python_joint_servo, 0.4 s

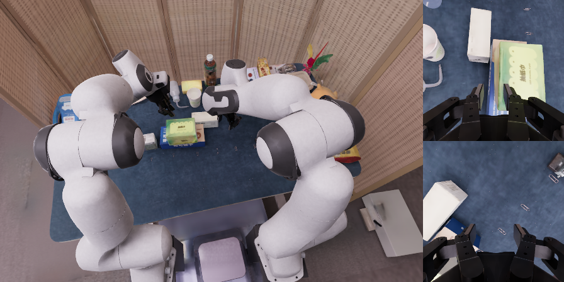R joints 15 12 0 -129 10 136 11, 495 -99 136, -11 9 -99, -75 -66 2, 54. L joints -1 19 -4 -114 -27 124 56, 568 136 168, -13 -39 -91, -99 -1 14, 30. Camera -83 4 1101, 46 -3 -89, -10 -99 -2
right.servo_j([0.257, 0.205, -0.005, -2.257, 0.175, 2.374, 0.190])
right.gripper.move(0.054)
left.servo_j([-0.011, 0.327, -0.062, -1.997, -0.474, 2.162, 0.981])
left.gripper.move(0.030)

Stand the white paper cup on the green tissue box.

right.servo_j([0.168, 0.209, -0.030, -2.267, 0.119, 2.282, -0.260])
left.servo_j([-0.142, 0.483, -0.030, -1.745, -0.258, 2.172, 0.700])
left.gripper.move(0.082)
